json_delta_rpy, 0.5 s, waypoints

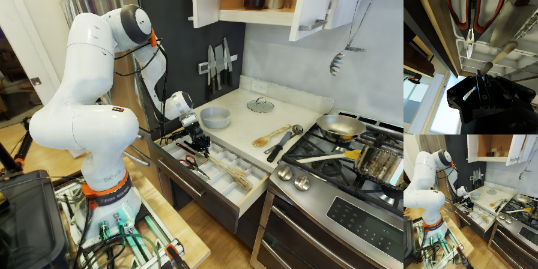R 448 48 -27, -6 -73 -68, 97 12 -22, 10. Camera -47 -517 627, 52 63 -58, 76 -65 -3

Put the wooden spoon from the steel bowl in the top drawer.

{"arm": {"position": {"x": 1.3, "y": -0.8, "z": -52.9}, "rotation": {"roll": 0.7, "pitch": -0.3, "yaw": -1.5}, "grip": 0.00}}
